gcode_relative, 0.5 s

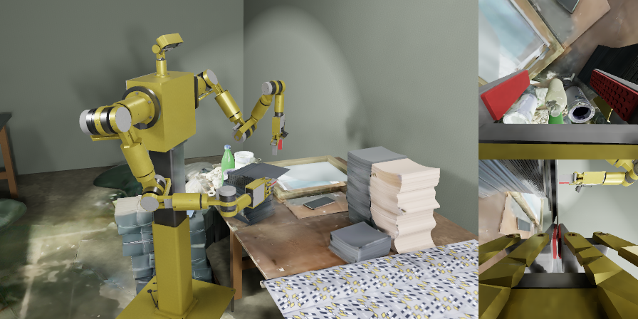R 495 59 253, 23 97 0, 1 0 100, 1. L 413 425 261, -1 0 -100, -4 -100 0, 83. Camera 949 -1611 987, -32 88 -34, 94 35 0

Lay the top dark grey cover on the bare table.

T1 G91 G1 X56.0 Y-13.3 Z39.3 A0.1 B-0.7 C-4.2 S0.0
